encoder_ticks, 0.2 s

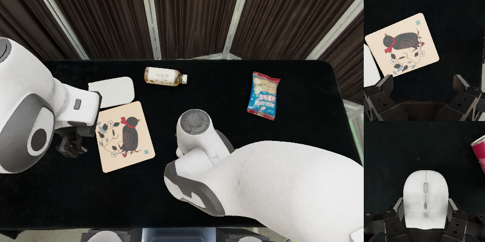R joints 13 4 19 -155 -3 159 98, 344 -34 66, 0 0 -100, -95 32 0, 57. L joints 0 -41 -1 -153 0 112 45, 332 249 312, 2 2 -100, -100 2 -2, 85. Camera 159 -11 857, 37 1 -93, 4 -100 0
2194,2092,2260,282,2013,3855,3164,57,2051,1576,2036,308,2053,3326,2565,85

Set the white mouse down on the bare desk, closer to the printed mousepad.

2221,2169,2246,324,1938,3882,3248,18,2051,1576,2036,308,2053,3326,2565,85
